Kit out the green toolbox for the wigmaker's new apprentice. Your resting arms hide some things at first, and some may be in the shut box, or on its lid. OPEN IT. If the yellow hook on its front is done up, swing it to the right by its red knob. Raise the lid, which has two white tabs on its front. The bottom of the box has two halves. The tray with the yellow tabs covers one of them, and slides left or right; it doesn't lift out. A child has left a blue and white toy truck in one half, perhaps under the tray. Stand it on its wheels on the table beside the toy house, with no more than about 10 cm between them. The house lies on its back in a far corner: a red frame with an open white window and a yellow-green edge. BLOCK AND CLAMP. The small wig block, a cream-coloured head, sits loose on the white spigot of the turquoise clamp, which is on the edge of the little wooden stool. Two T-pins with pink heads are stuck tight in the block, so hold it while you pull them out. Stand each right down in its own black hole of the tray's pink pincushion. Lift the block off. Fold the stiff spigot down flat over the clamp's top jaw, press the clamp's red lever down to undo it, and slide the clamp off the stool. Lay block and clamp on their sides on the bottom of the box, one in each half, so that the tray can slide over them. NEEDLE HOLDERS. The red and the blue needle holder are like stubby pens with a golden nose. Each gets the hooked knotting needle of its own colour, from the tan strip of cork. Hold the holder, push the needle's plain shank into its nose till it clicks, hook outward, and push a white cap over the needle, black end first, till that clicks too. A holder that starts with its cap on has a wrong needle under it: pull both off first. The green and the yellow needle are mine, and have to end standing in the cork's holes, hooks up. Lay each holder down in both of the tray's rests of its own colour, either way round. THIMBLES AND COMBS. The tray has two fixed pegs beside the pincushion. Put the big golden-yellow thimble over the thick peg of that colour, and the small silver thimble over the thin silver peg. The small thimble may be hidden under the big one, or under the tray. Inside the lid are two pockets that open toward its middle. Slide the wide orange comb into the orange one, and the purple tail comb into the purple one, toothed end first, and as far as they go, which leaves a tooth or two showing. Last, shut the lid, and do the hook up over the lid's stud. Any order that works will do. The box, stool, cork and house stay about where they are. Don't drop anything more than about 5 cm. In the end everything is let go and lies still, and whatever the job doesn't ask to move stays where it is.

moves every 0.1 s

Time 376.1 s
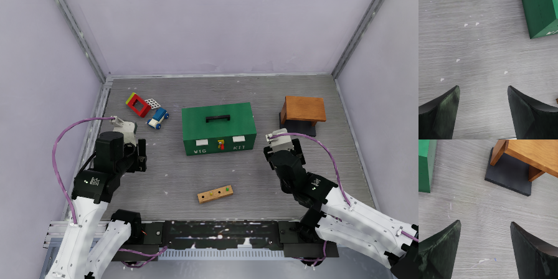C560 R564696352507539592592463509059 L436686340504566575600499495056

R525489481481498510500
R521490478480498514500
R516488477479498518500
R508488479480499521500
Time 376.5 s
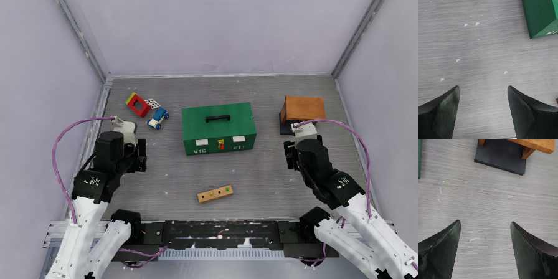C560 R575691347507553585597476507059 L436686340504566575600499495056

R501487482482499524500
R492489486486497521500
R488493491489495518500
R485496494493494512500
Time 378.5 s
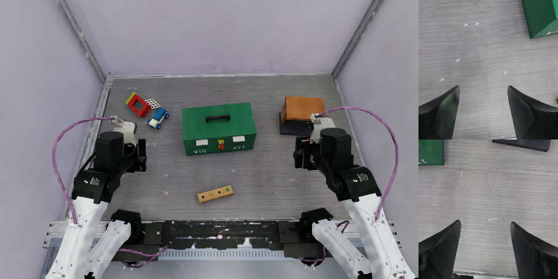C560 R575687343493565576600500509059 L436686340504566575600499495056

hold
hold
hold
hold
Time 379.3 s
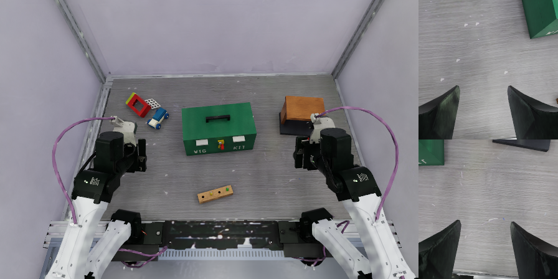C560 R575687343493565576600500509059 L436686340504566575600499495056

hold
hold
hold
hold
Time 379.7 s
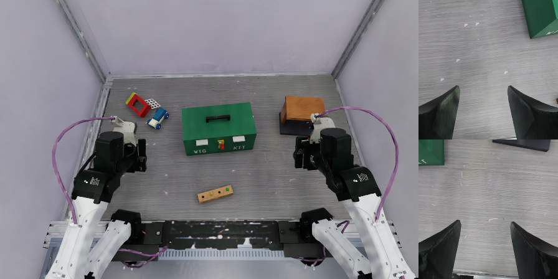C560 R575687343493565576600500509059 L436686340504566575600499495056

done
